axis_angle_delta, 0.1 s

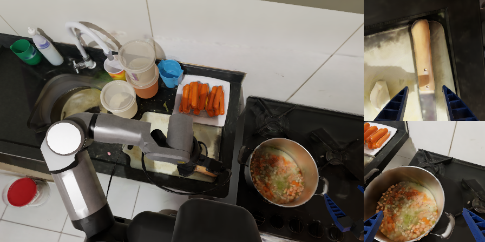R 236 -409 363, 74 33 -59, 40 -92 -2, 102. L 271 23 200, -3 -21 -98, -98 18 -1, 44. Camera 117 40 1026, 36 7 -93, 18 -98 0

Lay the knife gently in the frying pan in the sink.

left position: 0.0 -0.4 -1.9; rotation: 0.44 0.86 -0.26 0.3; gripper: 4.4
